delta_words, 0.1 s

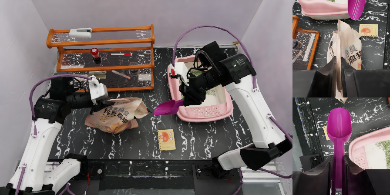R 138 636 366, -61 79 5, 19 8 98, 20. L -139 653 370, 88 37 29, 24 19 -95, 7. Camera 934, -1 86 51, 100 1 0

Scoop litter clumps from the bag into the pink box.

R left 9 up 1 away 6 tipaway 1 cw 3 tipright 1 close 20 L down 3 near 1 tipnear 2 close 7
